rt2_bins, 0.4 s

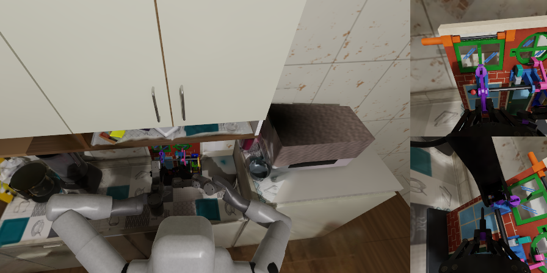R 495 110 249, 53 79 -30, 63 -14 76, 9. L 498 175 291, 95 8 -31, 7 -100 -2, 9. Camera -78 -32 1231, 63 -2 -77, -1 -100 2

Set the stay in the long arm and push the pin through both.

0 149 128 146 122 155 163 255 128 128 128 128 128 128 255
